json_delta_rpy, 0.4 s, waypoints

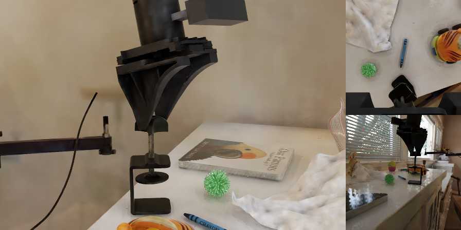R 389 97 128, 18 -16 -97, -59 -80 2, 35. Camera 421 -465 253, 0 98 -21, 100 0 0

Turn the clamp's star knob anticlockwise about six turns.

{"arm": {"position": {"x": -2.4, "y": 0.5, "z": 1.1}, "rotation": {"roll": 1.5, "pitch": 1.7, "yaw": 43.4}, "grip": 0.48}}
